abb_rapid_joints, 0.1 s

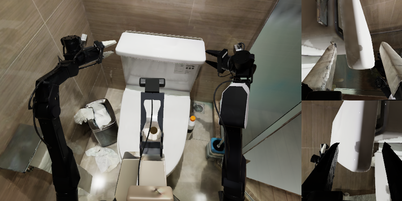R joints -33 67 -72 -59 68 107, 490 -252 279, 66 70 -27, -5 -32 -95, 57. L joints -10 74 -98 -4 -40 -57, 530 189 287, 65 -74 -17, -8 -29 95, 57. Camera -140 6 864, 55 0 -83, 2 -100 1
T_ROB_R: MoveAbsJ [-33.1,67.4,-72.1,-59.4,67.9,107.0], vmax, fine, tool0;
T_ROB_R: g_MoveTo 57.0;
T_ROB_L: MoveAbsJ [-9.6,74.1,-98.4,-4.1,-40.1,-56.7], vmax, fine, tool0;
T_ROB_L: g_MoveTo 57.4;

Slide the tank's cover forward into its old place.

T_ROB_R: MoveAbsJ [-33.7,67.2,-66.0,-72.7,65.0,108.8], vmax, fine, tool0;
T_ROB_R: g_MoveTo 57.7;
T_ROB_L: MoveAbsJ [-7.7,72.6,-91.9,-13.4,-42.5,-53.3], vmax, fine, tool0;
T_ROB_L: g_MoveTo 57.9;
